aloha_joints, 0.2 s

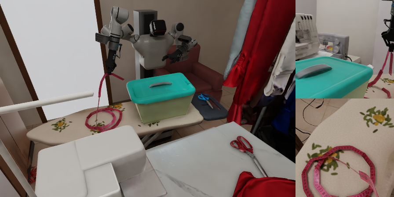R joints 62 62 -78 -56 -142 -127 243, 385 -460 234, 10 -29 -95, -94 -35 1, 1. L joints -15 -128 73 130 109 87 -149, 312 -32 228, 40 -89 -22, -91 -42 6, 62. Camera 1328 -604 644, -78 32 -53, 38 92 0
[-0.269, -2.241, 1.280, 2.266, 1.904, 1.519, -2.601, 1.00, 1.090, 1.074, -1.367, -0.979, -2.483, -2.213, 4.233, 0.02]

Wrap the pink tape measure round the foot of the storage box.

[-0.430, -2.263, 1.550, 2.260, 2.206, 1.362, -2.802, 1.00, 1.163, 0.976, -1.526, -1.032, -2.297, -2.225, 4.315, 0.00]
